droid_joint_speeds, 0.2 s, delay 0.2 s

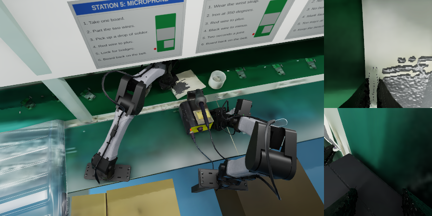R joints -12 86 29 -7 -45 61, 291 -199 31, 46 61 -64, -70 -19 -69, 46. L joints -26 148 128 -57 9 -58, 482 -12 -7, 13 -24 -96, 49 -83 27, 9. Camera -102 6 824, 47 3 -88, 6 -100 0

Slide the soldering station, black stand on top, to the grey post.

[0.01, 0.03, 0.04, -0.21, -0.11, -0.08, 0.52, 0.00, 0.01, 0.02, -0.01, 0.00, 0.00, 1.00]
